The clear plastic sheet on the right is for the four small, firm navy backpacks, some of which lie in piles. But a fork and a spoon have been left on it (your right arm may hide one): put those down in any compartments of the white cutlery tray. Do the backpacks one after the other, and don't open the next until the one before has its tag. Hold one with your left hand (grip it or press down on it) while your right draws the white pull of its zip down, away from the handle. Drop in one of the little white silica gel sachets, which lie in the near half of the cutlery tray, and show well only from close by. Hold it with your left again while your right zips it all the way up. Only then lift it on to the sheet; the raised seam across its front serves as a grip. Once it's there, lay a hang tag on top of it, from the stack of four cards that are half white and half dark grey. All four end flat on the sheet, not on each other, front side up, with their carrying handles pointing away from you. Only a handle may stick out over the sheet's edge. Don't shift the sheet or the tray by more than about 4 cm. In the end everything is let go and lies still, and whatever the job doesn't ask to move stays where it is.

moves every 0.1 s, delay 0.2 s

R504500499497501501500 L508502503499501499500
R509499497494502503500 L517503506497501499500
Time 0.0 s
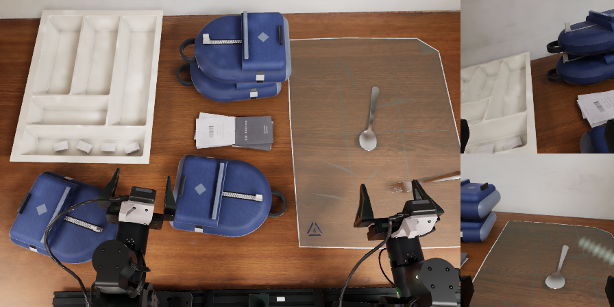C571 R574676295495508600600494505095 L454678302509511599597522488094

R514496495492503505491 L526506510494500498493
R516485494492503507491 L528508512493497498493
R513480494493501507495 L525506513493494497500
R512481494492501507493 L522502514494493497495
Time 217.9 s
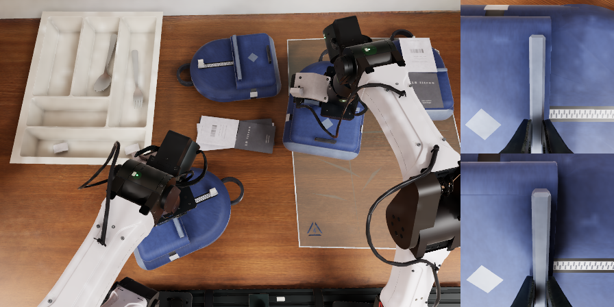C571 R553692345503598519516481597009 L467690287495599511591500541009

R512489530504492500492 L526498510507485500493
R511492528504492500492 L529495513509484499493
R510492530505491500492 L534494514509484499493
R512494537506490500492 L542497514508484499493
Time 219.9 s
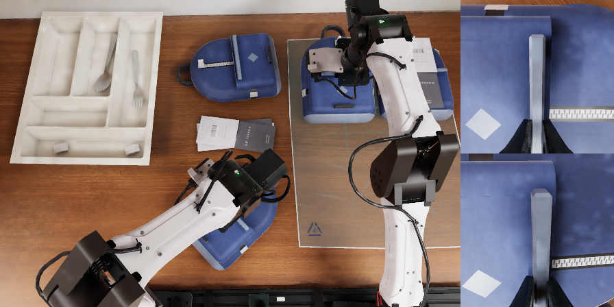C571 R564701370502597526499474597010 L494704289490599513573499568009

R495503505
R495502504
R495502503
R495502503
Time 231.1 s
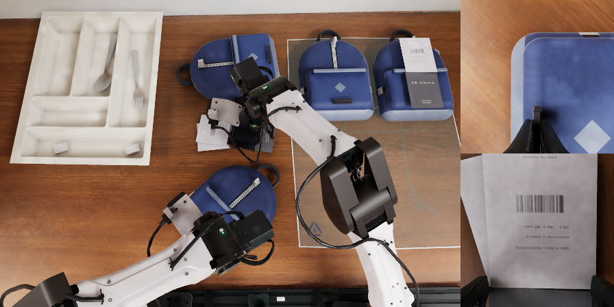C571 R500720340466594507517499599073 L477704277472590533574498567006

R502501499
R502501500500500499506
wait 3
R501492500500501500500
R501484500
R504467500500509499500
R506452501500516498500
R507437502502523499500
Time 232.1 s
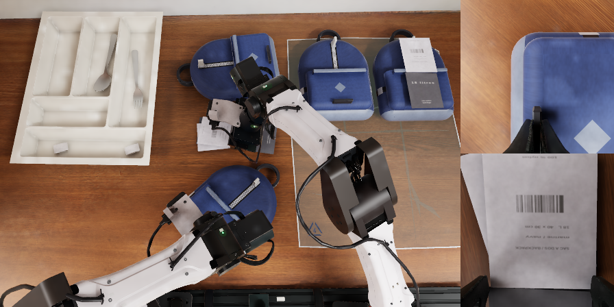C571 R501719338468595504518501598073 L477704277472590533574498567006

R506423506505526500500
R510422511507528501500
R515429514507529501500
R527449518505528501500
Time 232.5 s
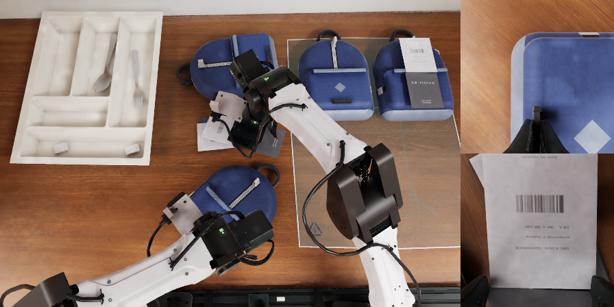C571 R504708337476597505537504593073 L477704277472590533574498567006

R536465523504528501500
R534474521504522501500
R539475523505522501500
R539474524506522501500
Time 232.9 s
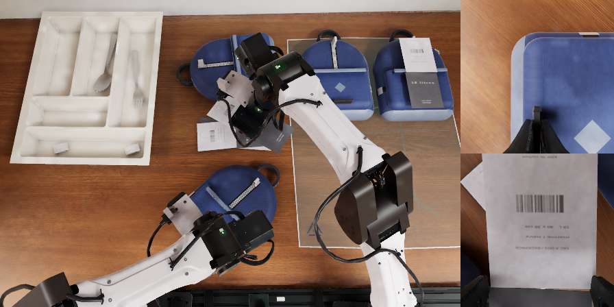C571 R510698340480597512558502581073 L477704277472590533574498567006

R535473521506519501500
R538473523506520502500
R540472524507521502500
R536472522507519502500
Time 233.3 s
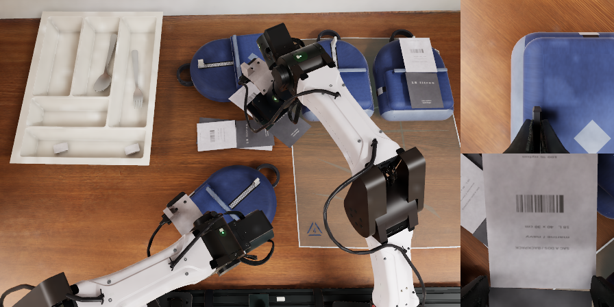C571 R521698346485598515573501569073 L477704277472590533574498567006

R538473523507520502500
R540472525508521502500
R536475522507519502500
R539477523507520501500
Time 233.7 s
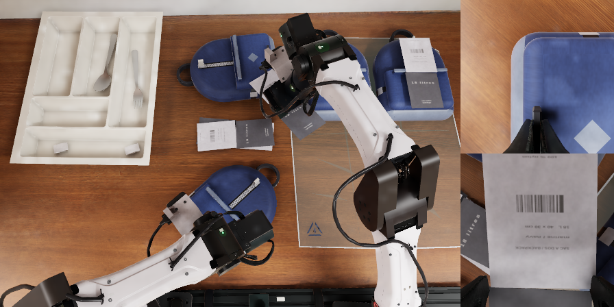C571 R531697351488597519584500554073 L477704277472590533574498567006

R541480524507521501500
R537483521506519501500
R540488521505520501500
R542491522505521501500
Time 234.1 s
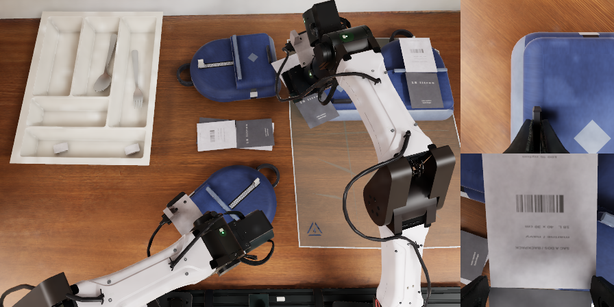C571 R542693358491596526592498538073 L477704277472590533574498567006

R538495519503519501500
R539500520503519501500
R536503519503518502500
R533503517503517502500
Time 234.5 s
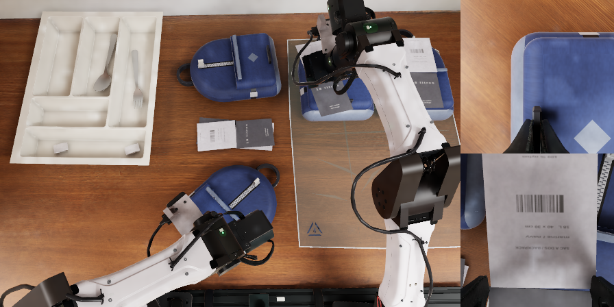C571 R553690364495595531598498521073 L477704277472590533574498567006

R525506516504513501500
R518508515504509500500
R513510511503506500500
R512513507501505500500
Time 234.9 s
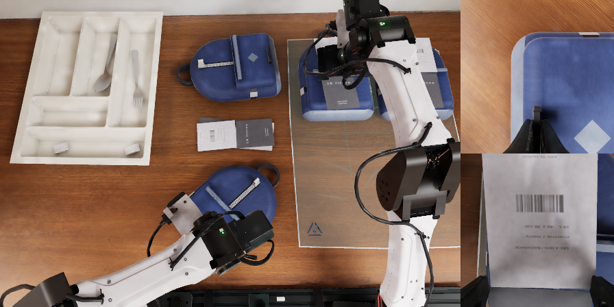C571 R560693368498595533600499507073 L477704277472590533574498567006

R512511503500505500500
R512513501499504500500
R512515501499504500500
R511516501499503499500
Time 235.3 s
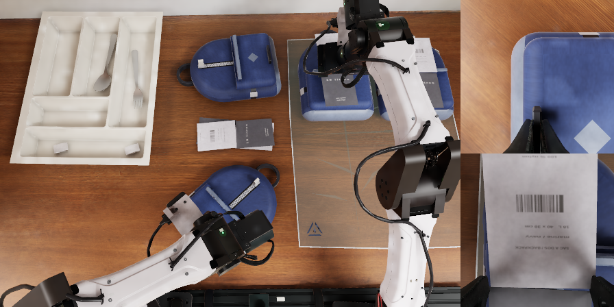C571 R561694370499594535600500505073 L477704277472590533574498567006

R511517500498503499500
R511516501499503499500
R511513501499503500500
R511510499499503500500
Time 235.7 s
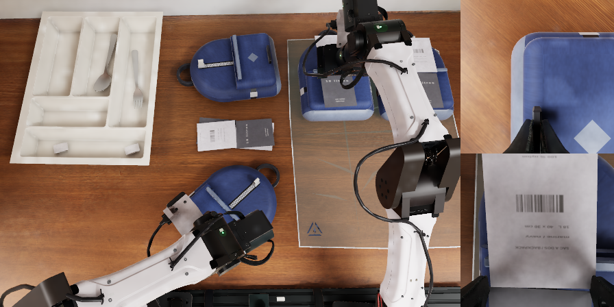C571 R561697371499594535600500505073 L477704277472590533574498567006

R511508499499503500500
R510507499499503500500
R510505500
R510506499
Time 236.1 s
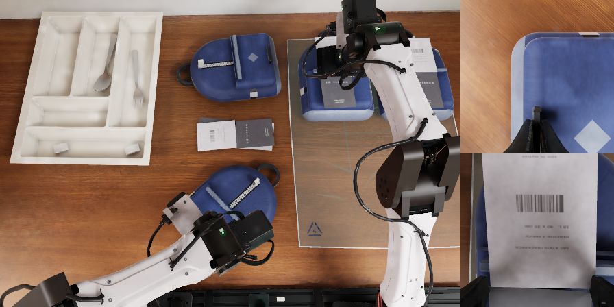C571 R561698371499594535600499504073 L477704277472590533574498567006

R508505499
R505503499
R501499501
hold
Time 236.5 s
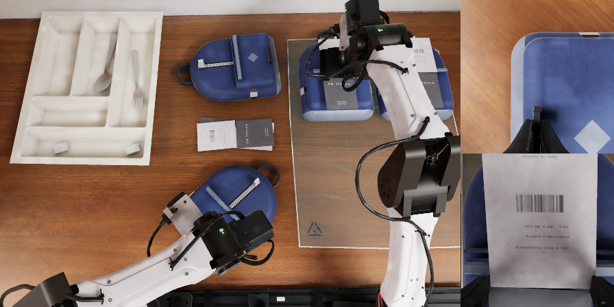C571 R563700371500594534600500502073 L477704277472590533574498567006

hold
hold
R500499500500500499520
R500499500500500499520
R500499500500500500511
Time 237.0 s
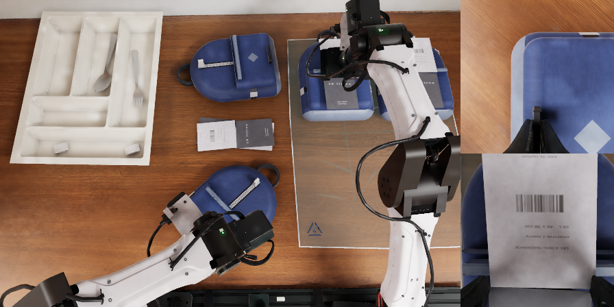C571 R564700371500594534600500502077 L477704277472590533574498567006

hold
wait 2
R499490497
R499481495
R491473485499502502495
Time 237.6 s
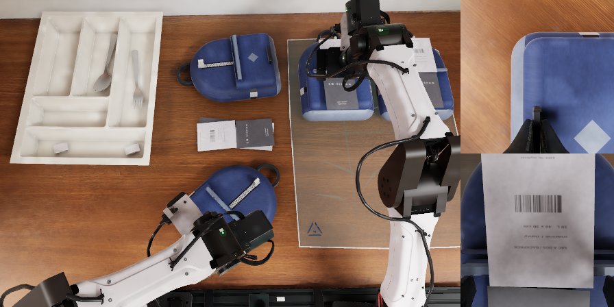C571 R564700371500594534600499501092 L477704277472590533574498567006

R484465480500506504495
R482462477500507505500
R473465472500509506491
R467475468498511507491
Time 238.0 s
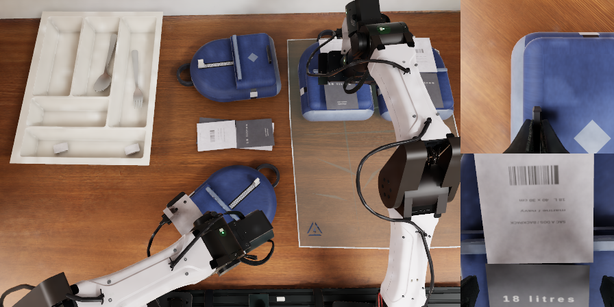C571 R563699366501596528600500497087 L477704277472590533574498567006

R465486462494512507495
R474489471496510506500
R475489472496511506491
R473487469496512507491
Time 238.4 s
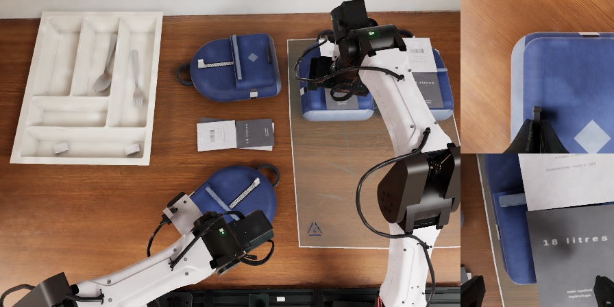C571 R555695356499597523599503487078 L477704277472590533574498567006

R467486464495513508500
R472485472497510507500
R473486471496511507491
R473488467494512506491
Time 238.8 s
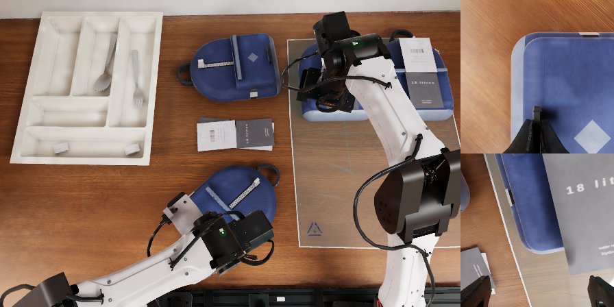C571 R548696348499599516597505476070 L477704277472590533574498567006

R468490461493514507500
R473488471496510506500
R473487471496511506491
R473488468494513506491
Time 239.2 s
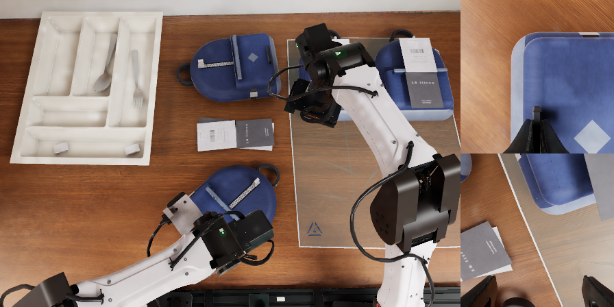C571 R540696339497600509593506464061 L477704277472590533574498567006

R468489461493514506500
R474489469495511506500
R475489469494511506491
R475489466493513505491
